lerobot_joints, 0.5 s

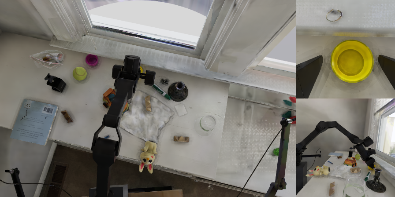R joints -15 135 102 -19 -1 0, 571 -149 31, 59 -14 -79, -25 -97 -1, 85. Camera 118 -185 1072, 29 -1 -96, -6 -100 -1
{"j1.pos": -14.8, "j2.pos": 135.2, "j3.pos": 101.6, "j4.pos": -18.9, "j5.pos": -0.6, "j6.pos": -0.1, "grip.pos": 99}

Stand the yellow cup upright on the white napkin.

{"j1.pos": -14.8, "j2.pos": 135.9, "j3.pos": 101.9, "j4.pos": -18.1, "j5.pos": -0.6, "j6.pos": 0.0, "grip.pos": 44}
